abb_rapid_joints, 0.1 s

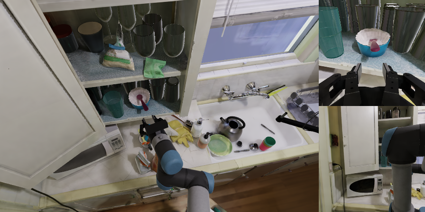R joints -242 -105 131 -180 -60 -15, 456 -299 422, 81 -44 -38, -48 -88 1, 40. Camera 146 -5 1152, 36 -44 -82, -77 -64 0
MoveAbsJ [-241.5,-104.5,130.9,-180.4,-59.9,-14.5], vmax, fine, tool0;
g_MoveTo 39.7;

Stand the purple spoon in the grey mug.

MoveAbsJ [-244.0,-105.9,129.3,-180.9,-55.9,-12.9], vmax, fine, tool0;
g_MoveTo 39.6;
